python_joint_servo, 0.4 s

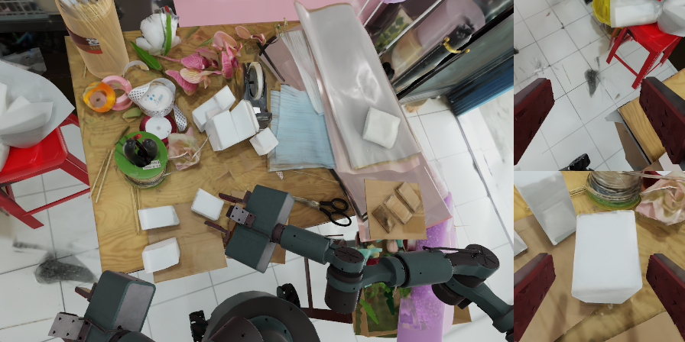R joints 148 -104 6 69 22 -48 -139, 483 128 75, 52 60 -61, 78 -62 5, 56. L joints -101 -110 137 -125 73 136 -50, 369 390 156, 33 55 -77, 87 -50 1, 51. Camera 407 221 721, 21 -28 -94, -24 -94 23
right.servo_j([2.576, -1.810, 0.101, 1.199, 0.385, -0.840, -2.431])
right.gripper.move(0.056)
left.servo_j([-1.770, -1.920, 2.400, -2.183, 1.275, 2.377, -0.881])
left.gripper.move(0.051)

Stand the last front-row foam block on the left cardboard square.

right.servo_j([2.558, -1.822, 0.185, 1.283, 0.298, -1.057, -2.359])
